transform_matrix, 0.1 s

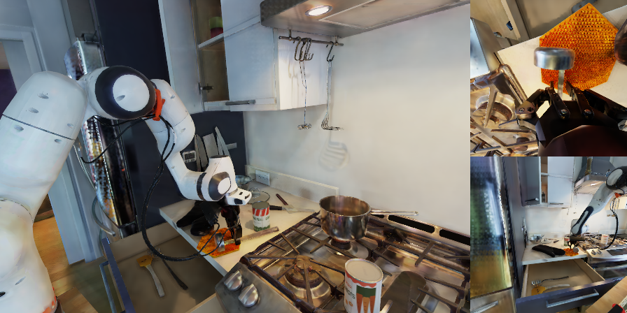R 595 -46 20, 8 -6 -100, 53 85 -1, 36. Camera -8 -572 552, 75 62 -24, 62 -78 -8
matrix: -0.845 0.529 0.075 0.595 0.525 0.849 -0.060 -0.046 -0.096 -0.011 -0.995 0.020; gripper: 0.036

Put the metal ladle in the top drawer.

matrix: -0.846 0.527 0.088 0.597 0.523 0.850 -0.057 -0.045 -0.105 -0.002 -0.995 0.020; gripper: 0.000
